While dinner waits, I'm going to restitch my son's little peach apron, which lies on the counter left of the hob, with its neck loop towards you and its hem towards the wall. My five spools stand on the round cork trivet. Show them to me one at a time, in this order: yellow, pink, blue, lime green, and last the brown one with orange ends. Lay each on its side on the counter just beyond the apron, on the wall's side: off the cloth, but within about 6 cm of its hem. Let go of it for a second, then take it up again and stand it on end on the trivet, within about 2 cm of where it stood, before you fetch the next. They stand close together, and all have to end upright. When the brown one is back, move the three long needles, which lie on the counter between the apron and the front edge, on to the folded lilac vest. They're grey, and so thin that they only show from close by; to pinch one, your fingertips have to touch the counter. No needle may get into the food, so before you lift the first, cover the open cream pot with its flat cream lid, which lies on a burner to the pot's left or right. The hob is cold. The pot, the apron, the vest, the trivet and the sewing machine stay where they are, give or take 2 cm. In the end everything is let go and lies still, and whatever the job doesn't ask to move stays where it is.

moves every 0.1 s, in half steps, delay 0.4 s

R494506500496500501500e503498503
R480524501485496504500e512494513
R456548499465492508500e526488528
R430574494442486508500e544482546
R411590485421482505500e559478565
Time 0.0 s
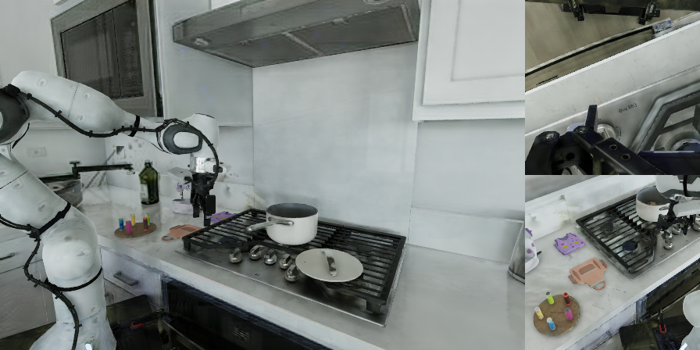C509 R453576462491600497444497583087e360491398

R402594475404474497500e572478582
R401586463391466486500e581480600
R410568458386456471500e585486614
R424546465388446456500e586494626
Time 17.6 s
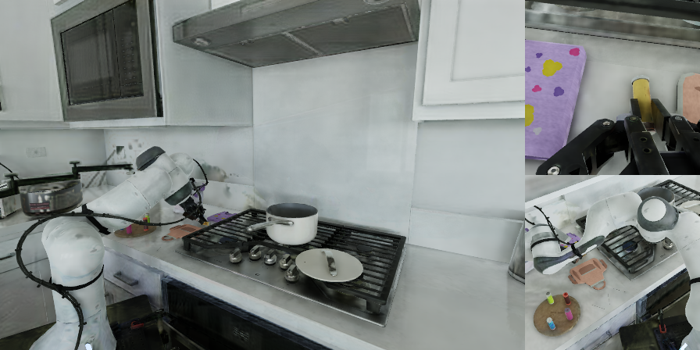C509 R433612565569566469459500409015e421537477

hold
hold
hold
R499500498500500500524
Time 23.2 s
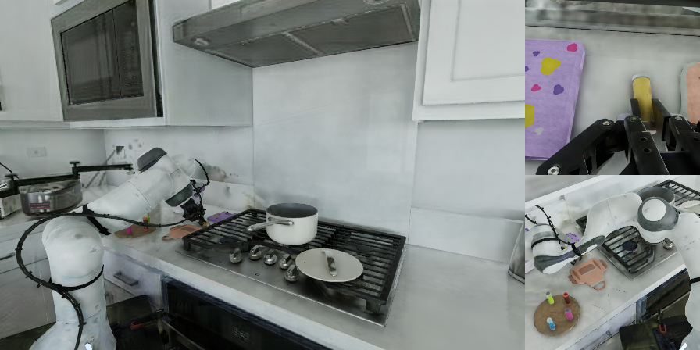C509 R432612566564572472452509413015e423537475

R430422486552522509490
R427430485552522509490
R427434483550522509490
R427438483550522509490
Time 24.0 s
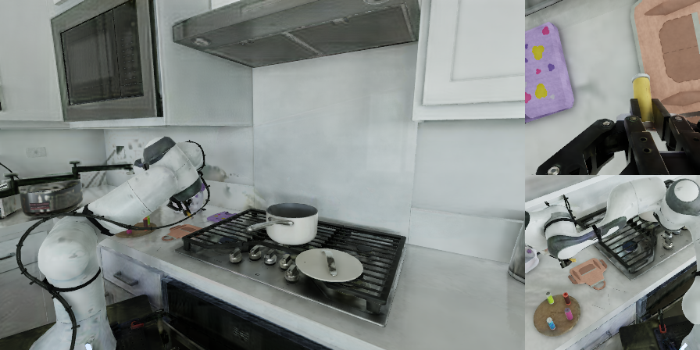C509 R410599567543590502429535439015e435528460

R426438493554522502490
R426440495553526504490
R424440496550528507490
R454446498536520503490
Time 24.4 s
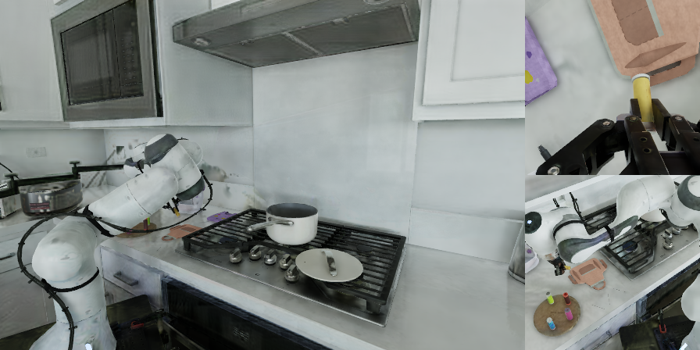C509 R396596566535592518418539458015e438526454

R454446500535522505490
R451444503536526509490
R462446504531522506490
R454446504531522506490
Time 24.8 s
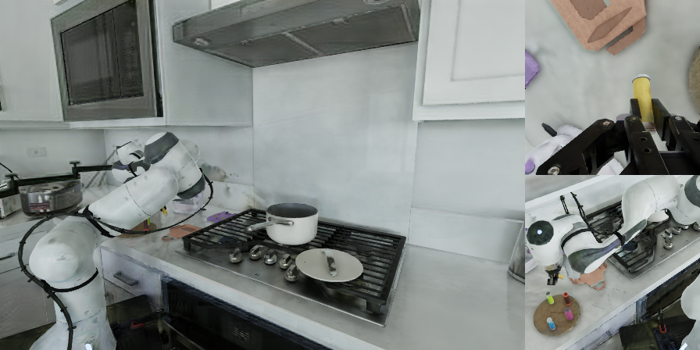C509 R382592564530590532410538478015e439525451

R443444505531522508490
R453448509528520505490
R442448508528520505490
R434448510530522504490
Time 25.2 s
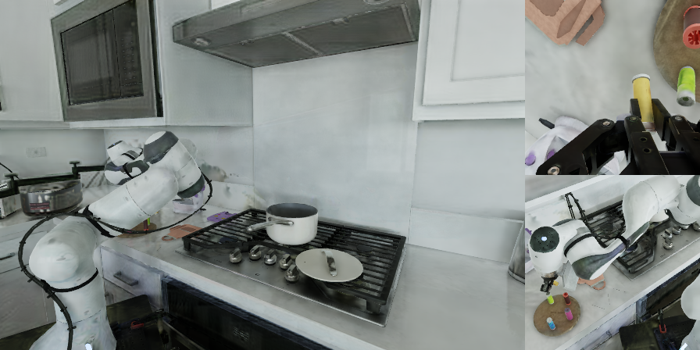C509 R373590563526589538405531493015e439525451

R442448509528518503490
R439462511530520502490
R435474512530520504490
R449480512527518501490
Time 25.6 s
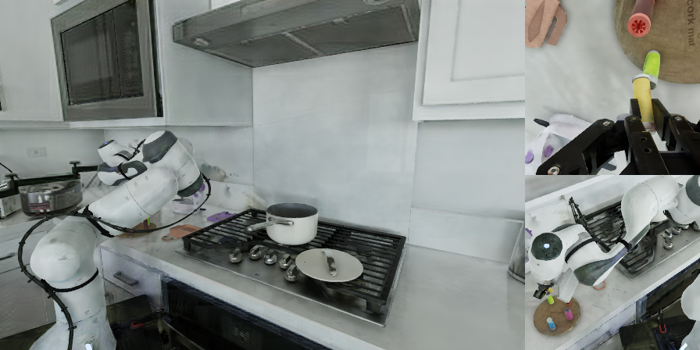C509 R362588563522587544402521506015e437524453

R462506512525518501490
R478522516525516501490
R488532518525516501490
R498514517522510498490
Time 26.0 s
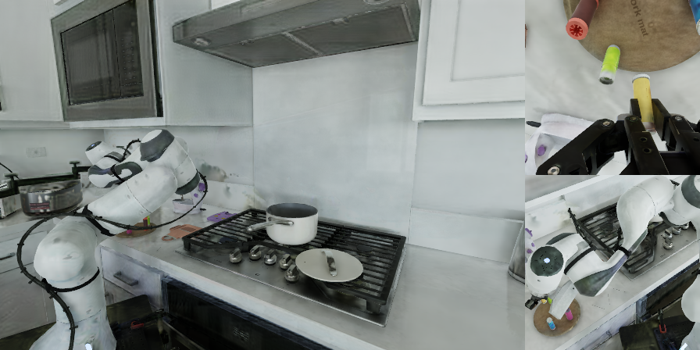C509 R351588562520585549402513517015e434523456

R502508516520510499490
R504498515520508499490
R505498517520508499490
R502496516520508499490
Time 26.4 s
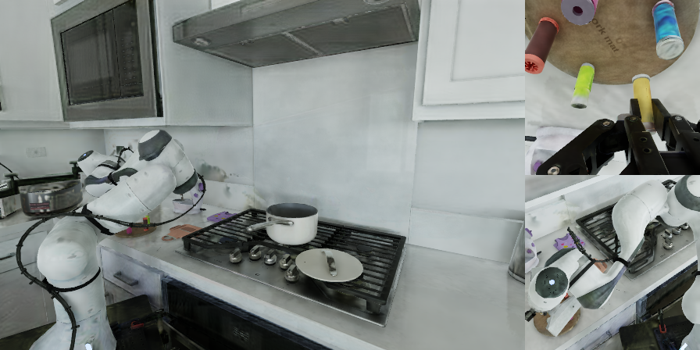C509 R346597562520582553403507525015e432524459

R502492516518506497490
R502488516515504496490
R503484518515502496490
R503486518515502496490
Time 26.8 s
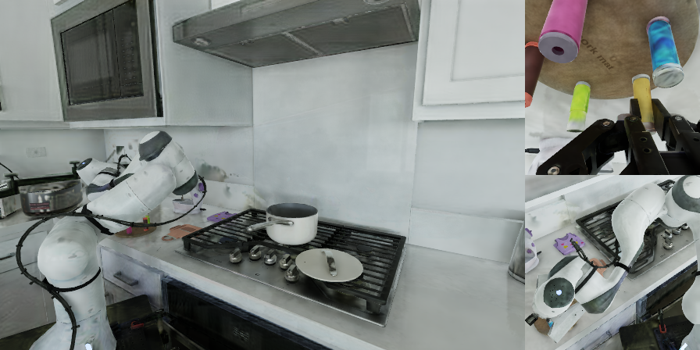C509 R346602562519581556405502530015e432524460

R505492517514502496490
R505494517511502495490
R504494515511500495490
R504494515509500494490
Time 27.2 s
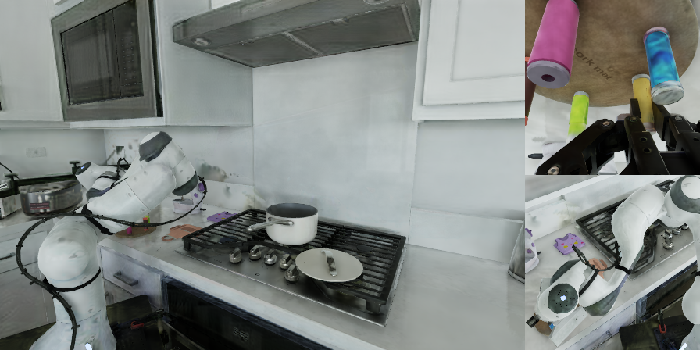C509 R346604562520579558405499533015e432525460

R504494515509500494490
R506494515507500494490
R506494515507500494490
R506494515507498494490
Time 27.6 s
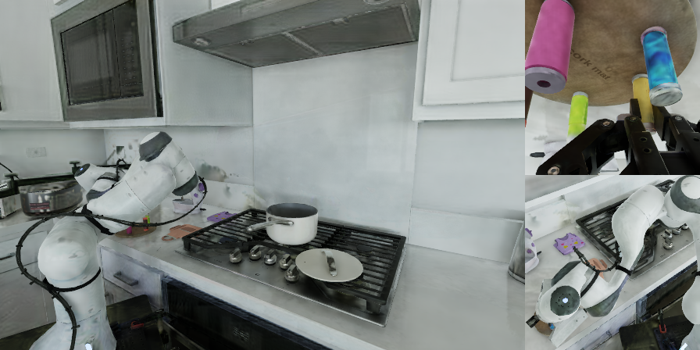C509 R346604562520578559406498534015e432525460

R506494515507498494490
R506494515507498494490
R506494515507498494490
R506494515507498494490
R506494515507498494490
R506494515507498494490
R506494515507498494490
R506494515507498494528
R506494515507498494528
R506492515507498494527
R505480517509500494518
R502472516509500494509
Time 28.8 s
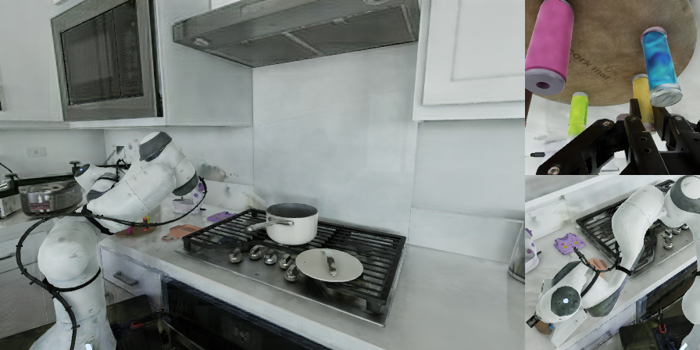C509 R346604562520578559406498534015e432525460

R501472512509500494500
R501476510507500494500
R502482506505502495500
R503490503
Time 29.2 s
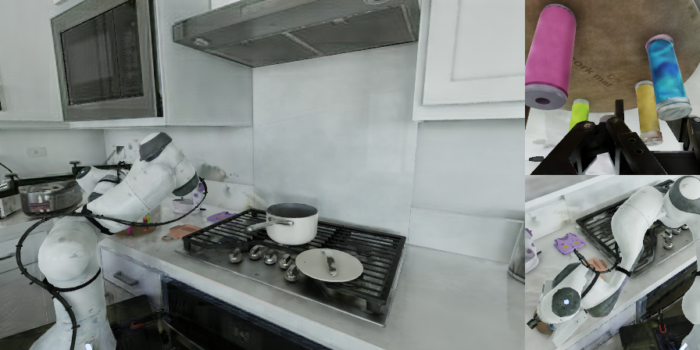C509 R346606563520578560406498533043e432525461

R504496501
R504500499
R503504497
R499486480
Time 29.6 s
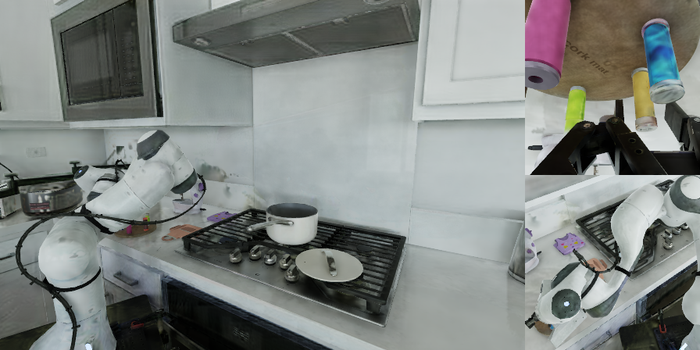C509 R346603564521575562406499533042e430523460

R494468464498504501500
R494446423500508500500
R496430385502510499500
R508444371503510497500
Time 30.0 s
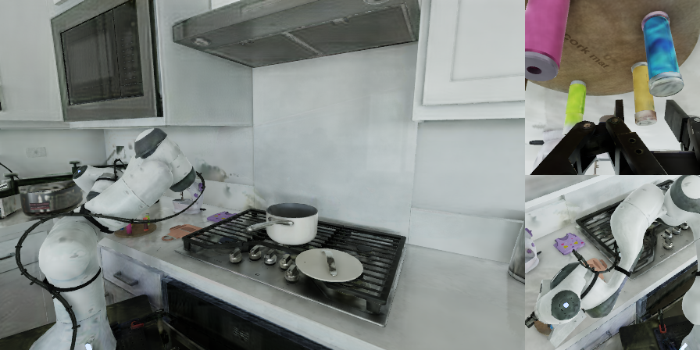C509 R346602564522575563406500533042e429521459

R521464370505510495500
R530484382503510495500
R529496409501508496500
R529500424501508498500
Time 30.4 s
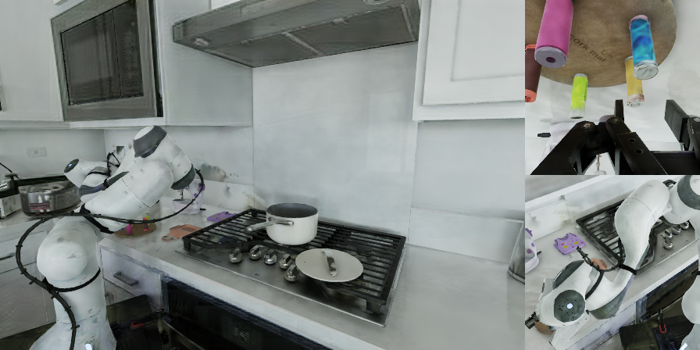C509 R343592554523574563407498536042e430519455

R526500435502508499500
R524500442500506500500
R521498447
R519496455501504502500
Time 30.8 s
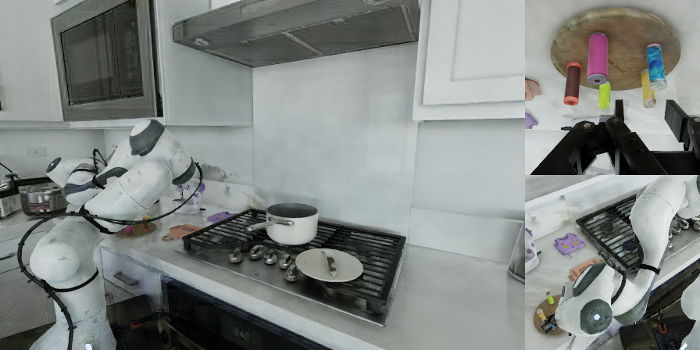C509 R345591539528572564408500540042e433515448

R517496462
R514496467
R512494470
R513494472499504504500
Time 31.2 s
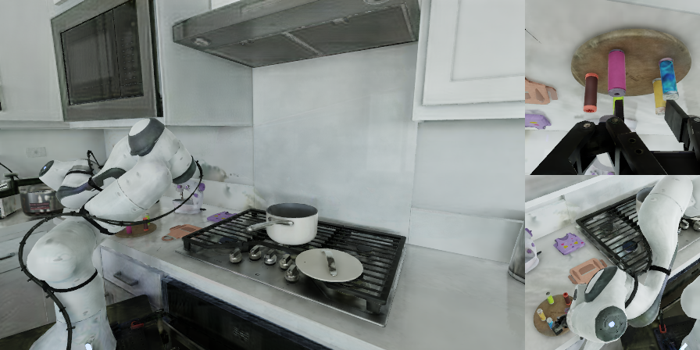C509 R347591532530571564409501541042e434514444

R513492472
R510492476
R509492481
R508492485
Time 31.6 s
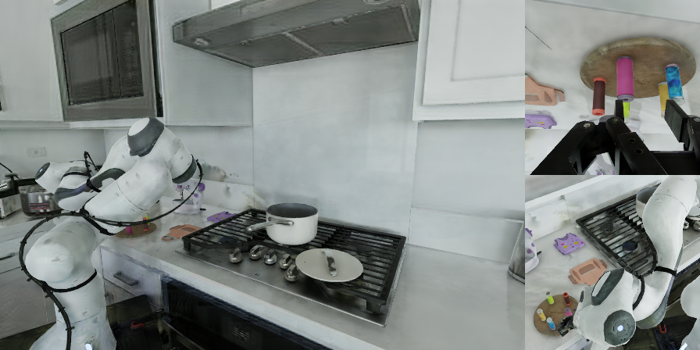C509 R348592529531570564409502542042e434514442

R507492488
R508490490
R508490490
R506492492
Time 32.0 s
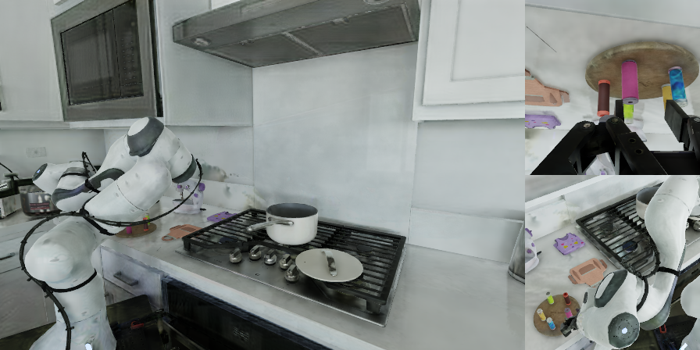C509 R348592527532570564410502543042e435513442

R505496495
R501498498
hold
hold
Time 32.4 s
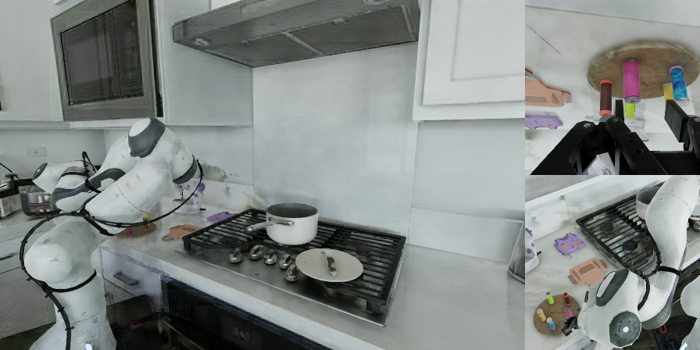C509 R349591526531570564410500544042e436515441

hold
hold
hold
R507520519
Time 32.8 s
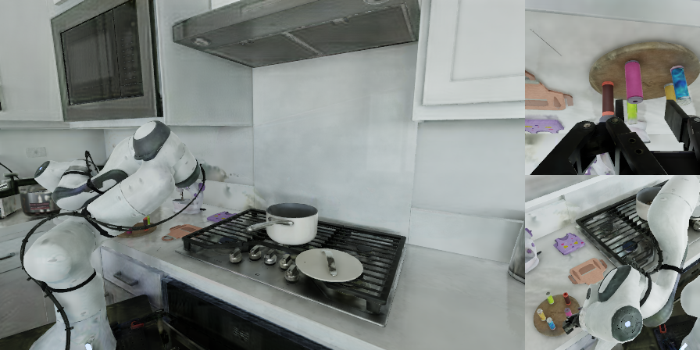C509 R349591526530572563410499544042e438517441

R515536533
R520548544
R516548550
R505534542
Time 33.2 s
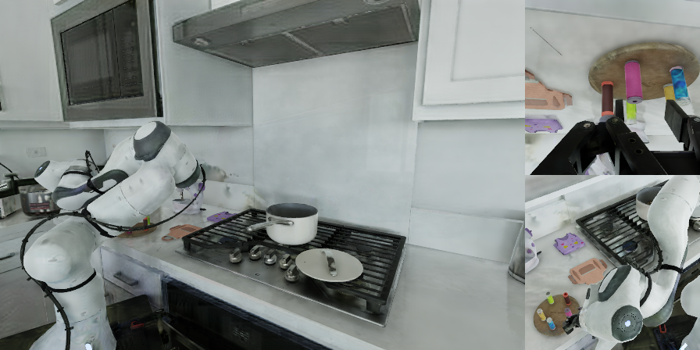C509 R349591526530572563410499543042e439517441

R498524540
R494520539
R494520539
R496520538
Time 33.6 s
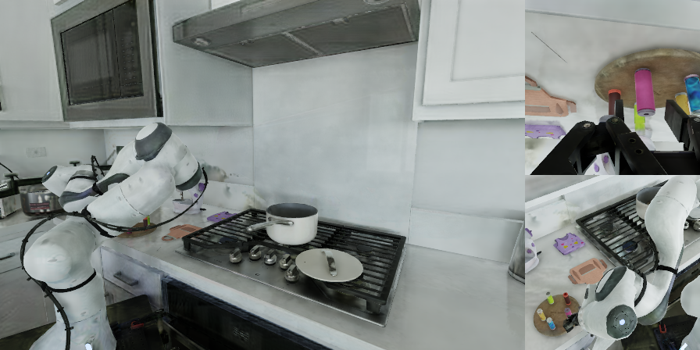C509 R354598529531572561411501545042e439518442

R495518536
R494512531
R493512529
R494514531
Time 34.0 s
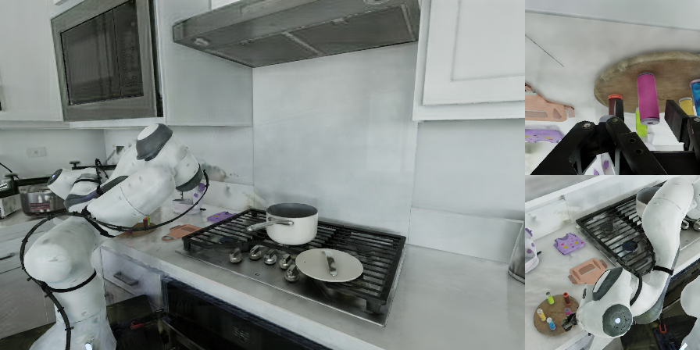C509 R355601532531573561410501545042e439519443

R494514531
R493512527
R490508524
R489504522
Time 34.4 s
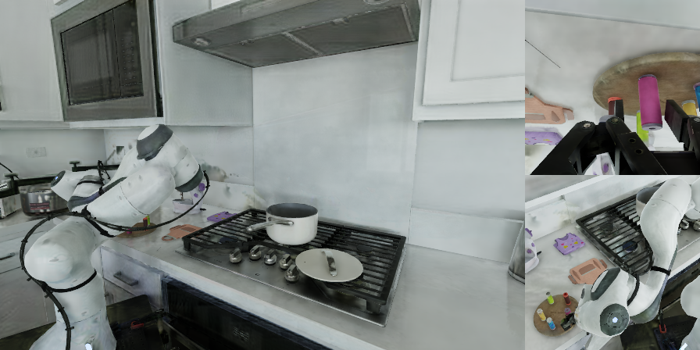C509 R355602533531573561410501545042e439519444

R489504522
R489504522
R492504517
R495502512
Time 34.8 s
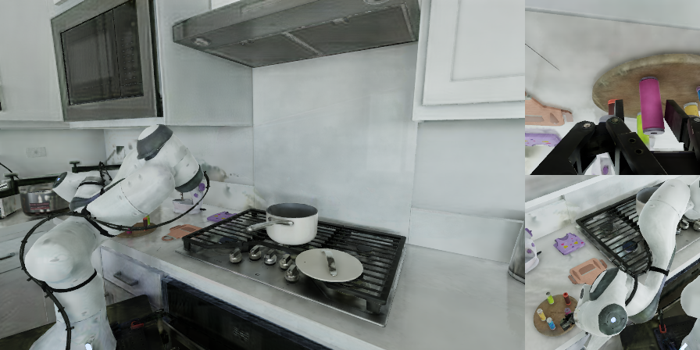C509 R356603534531573561410501545042e439519444

R497500505
hold
hold
hold
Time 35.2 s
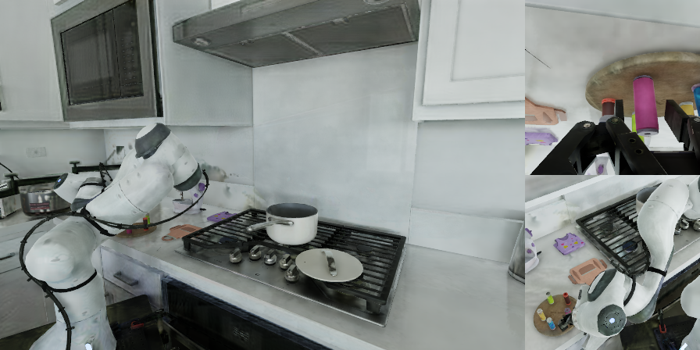C509 R354604537530572563410500543042e437518445

hold
hold
R501500498498500501460
R501500498498500501460
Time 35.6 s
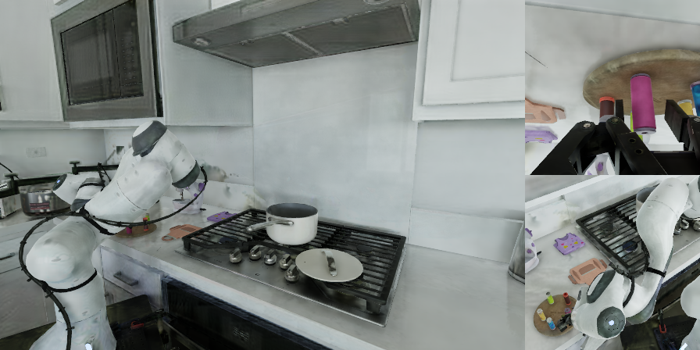C509 R354604537531571563410500544042e436517445

R501500498498500501462
R501500498498500501471
R501500498498500501480
R501500498498500501480
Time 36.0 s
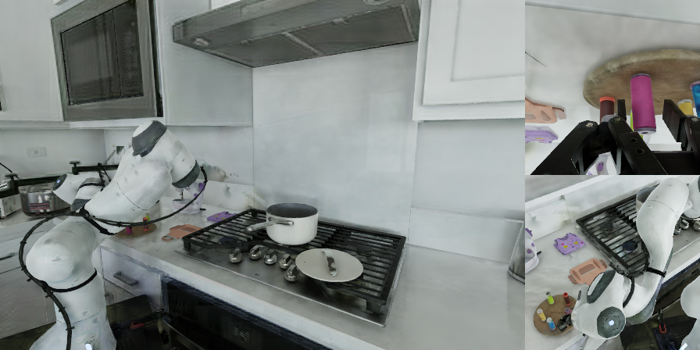C509 R354604537531571563410500544029e436517445

R501500498498500501480
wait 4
R501490498496498499490
R499480498495498497490
R501462498486490494490
R504446499479486491490
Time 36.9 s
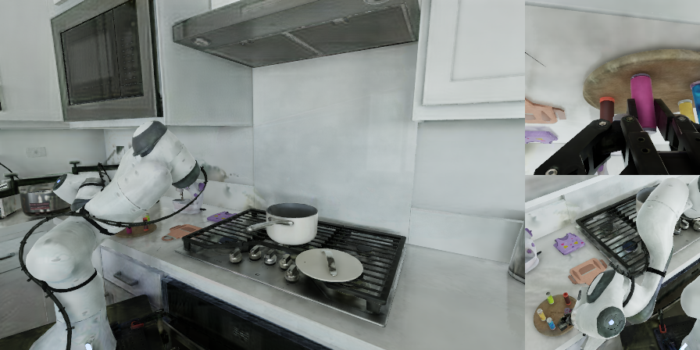C509 R354604537531571563410500544020e436517445

R511436501474480486490
R515432502471478485490
R522434504469476484490
R529436507467476484490
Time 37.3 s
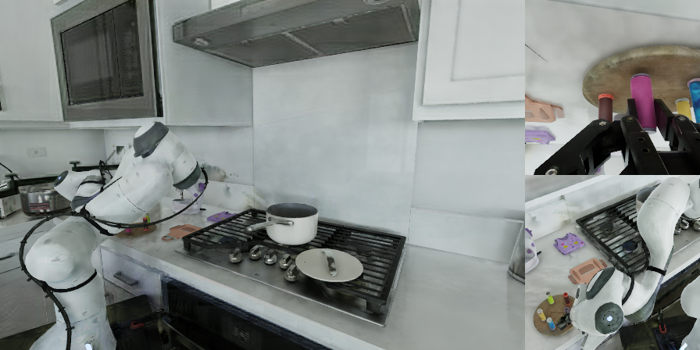C509 R354600537529574561408503540020e437518444

R543454513464474483490
R557472518464472483490
R568492521462472483490
R572506522460470482490
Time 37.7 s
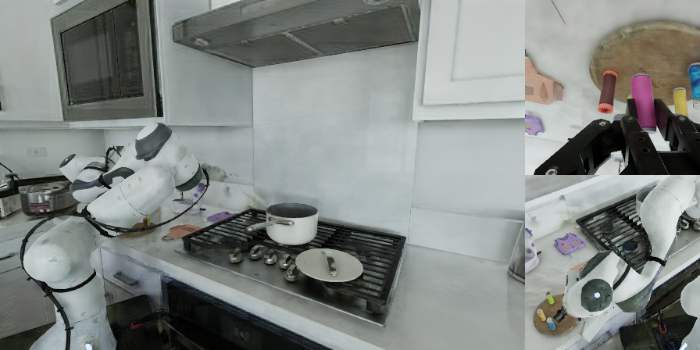C509 R356591538528581552405514528020e440519441

R575516523458470482490
R573520526457468481490
R573520526455468481490
R574520528455468479490
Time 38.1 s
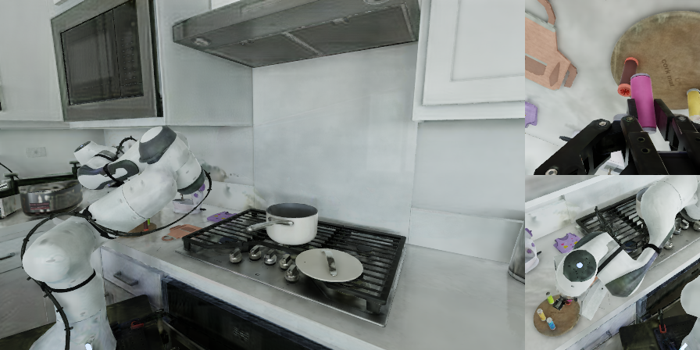C509 R365587541528587542404525511020e442521441

R572522528453466480490
R572522530452466478490
R575522531453466480490
R577522533453468480490
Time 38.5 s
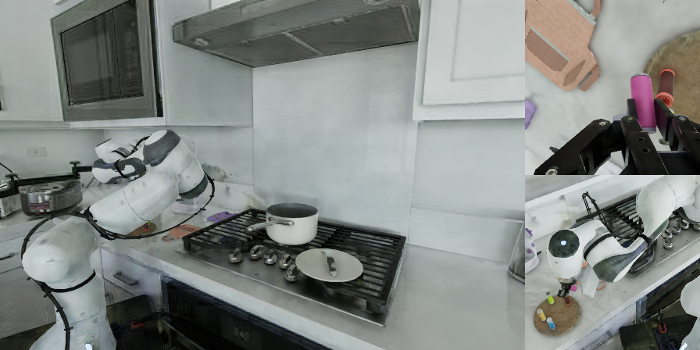C509 R377590545529591528406533489020e443524442

R582520534451468480490
R584520535451468480490
R559510525463478485490
R559510525465480485490
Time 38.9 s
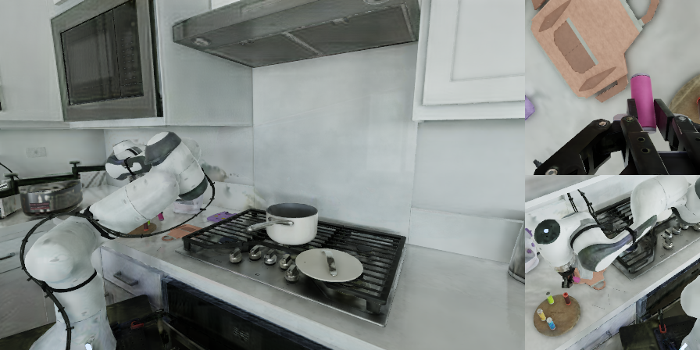C509 R389594549534593513413536466020e442526447

R565510526462478483490
R555506520469482484490
R563510526466480482490
R572510528464478481490
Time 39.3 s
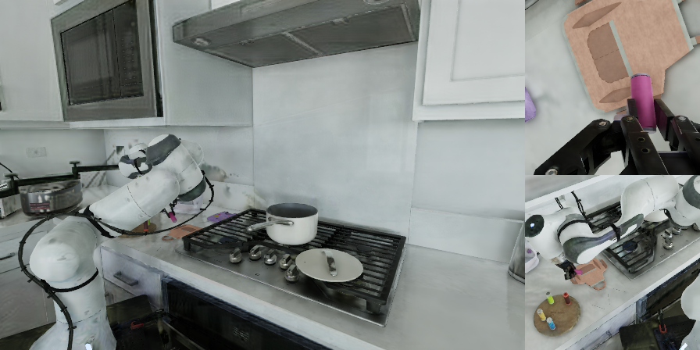C509 R400598553538592500422533447020e439528453

R563506526470480481490
R573508532470480481490
R580508534468476480490
R572506530472480481490
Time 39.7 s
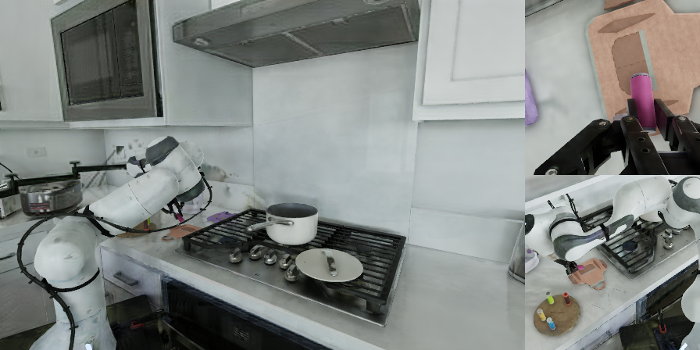C509 R408602556542590490429526434020e436529459

R568510529472480481490
R559512527474482482490
R553512527475484484490
R546514525479486485490
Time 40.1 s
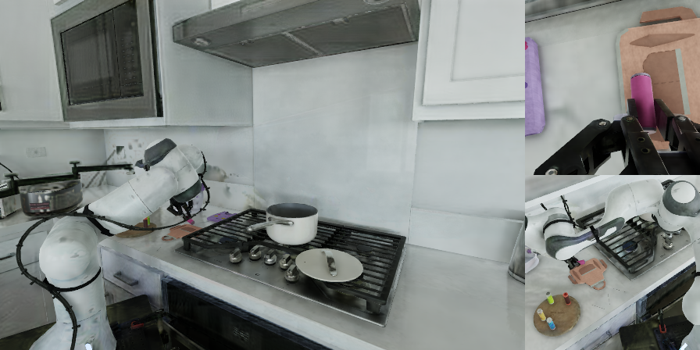C509 R419605560548586482438518423020e433531464

R534510520482490486490
R528510517480488487490
R522508513480486487490
R520508513477486485490
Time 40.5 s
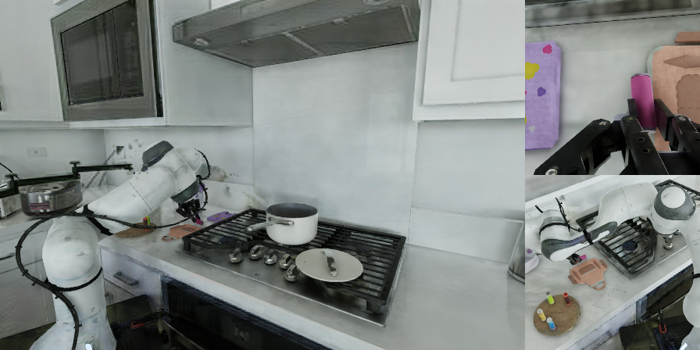C509 R427608563554581477446512417020e430533469

R518508512477486485490
R513506511482488486490
R511506509484490488490
R508508508487492489490
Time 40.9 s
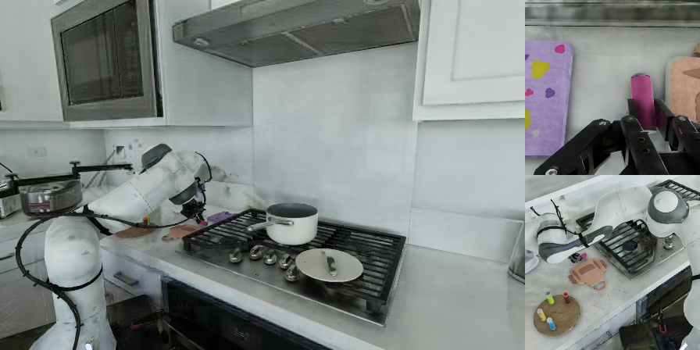C509 R431610564558577473452506413020e427535472

R508506508491494490490
R506504507495498491490
R506504507496498493490
R504504505498500492490
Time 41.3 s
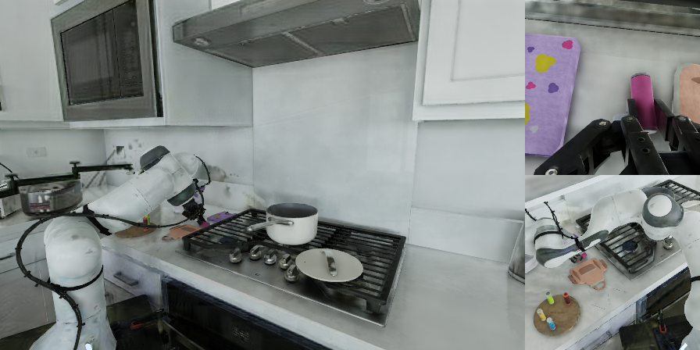C509 R432612565562573471457500410020e425537475

R504504505498500492490
R504504505498500492490
R501504504498500494490
R499502504
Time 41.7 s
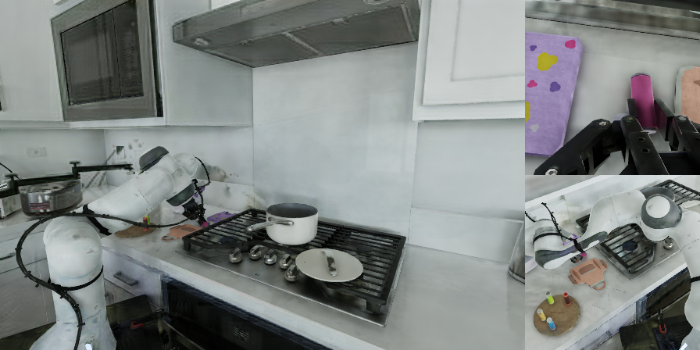C509 R432612565563572470458499409020e424537476

R499504502
hold
hold
hold
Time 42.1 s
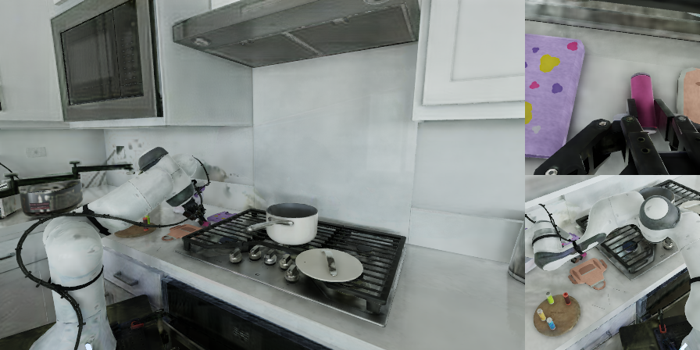C509 R433612565565570470458500409020e423538476

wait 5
R500504500501500502519
R500504500501500502519
R500504500501500502519
R502498501500500500511
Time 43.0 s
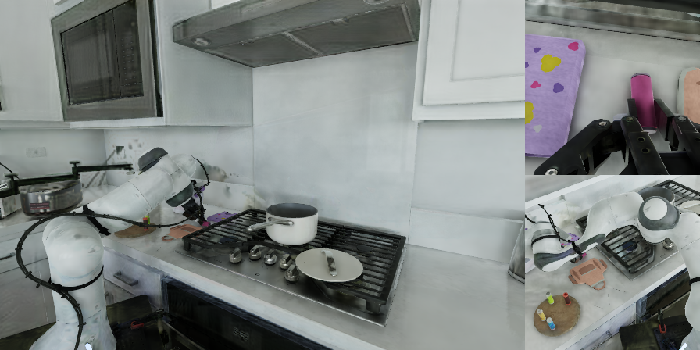C509 R433612565565570470458500409020e422538477

R502492501
R502492501
R501492502
R500492500
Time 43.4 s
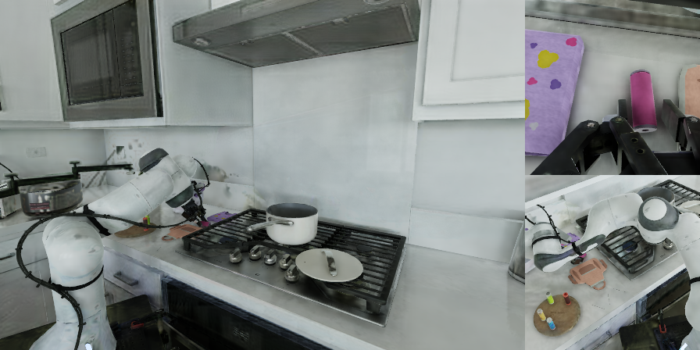C509 R433613565565570469458499409039e423539477

R500492500
R500492500
R500492500
R500492500
R500492500
R500494500
R500494500
R500494500
R499496498
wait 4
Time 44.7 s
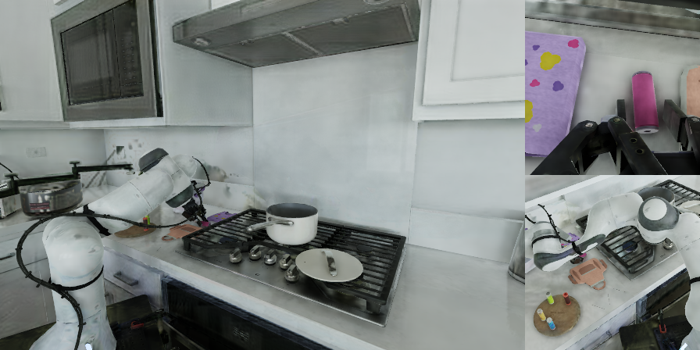C509 R433612566565570469458500409039e422539477

hold
R501500498500500500461
R501500498500500500461
R501500498500500500465
R501500498500500500474
R501500498500500500480
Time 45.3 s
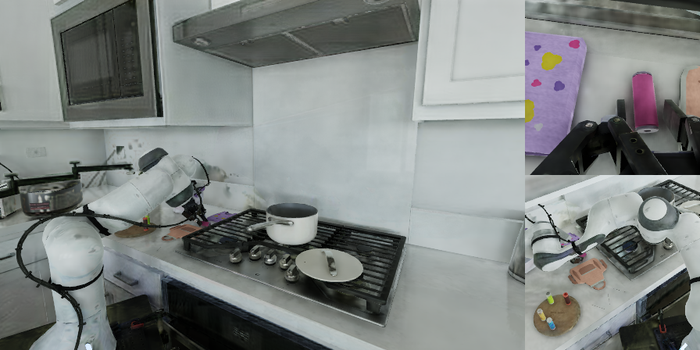C509 R433612566565570470458500409035e422538477

R499500498500500500480
R501500498500500500480
hold
hold
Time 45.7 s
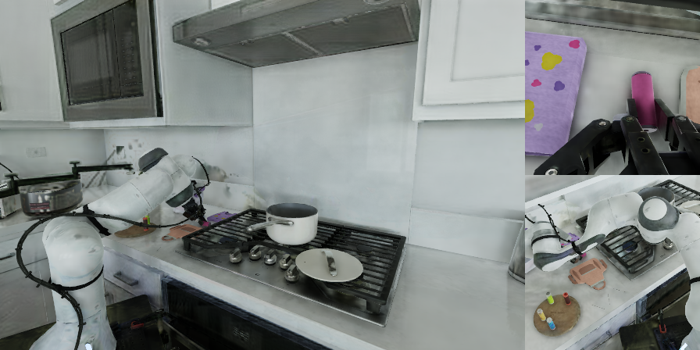C509 R433612566565570470458500409020e422538477

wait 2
R498494499502502501490
R496490499507504502490
R486480495521512507490
R475474492532522512490
R452466484541528514490
R433460475543528513490
R433464475536524511490
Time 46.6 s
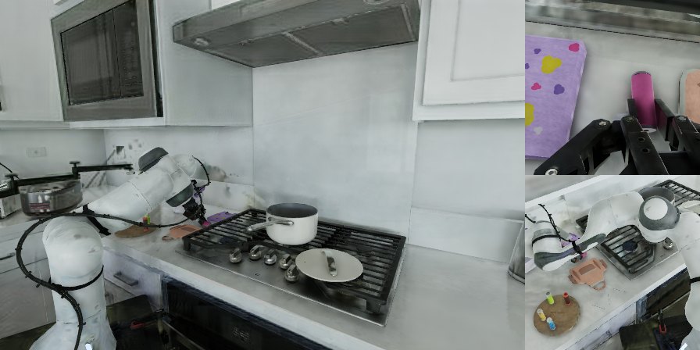C509 R433611565564570470457501410020e424537475

R424466473536524511490
R420468472538526510490
R434474477534524509490
R431472473538524510490
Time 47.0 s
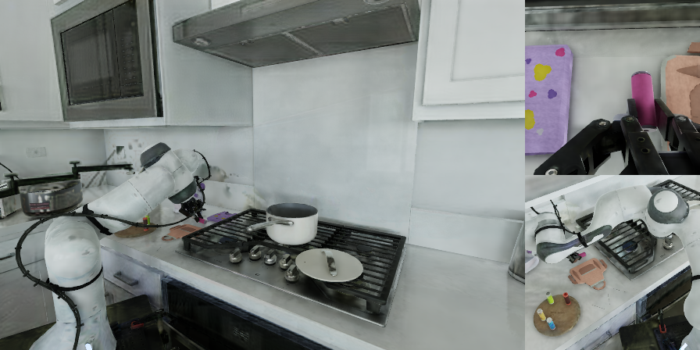C509 R426606563556579476446513417020e428533470

R427470474541528512490
R438474478536524509490
R435470476538526510490
R430466478541528512490
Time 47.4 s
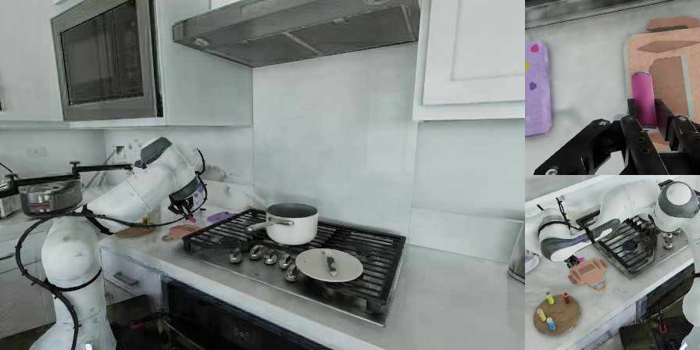C509 R415602559550585483437522426020e431529464

R443468482534524509490
R439464481538526510490
R433462481542530511490
R447464488536524511490
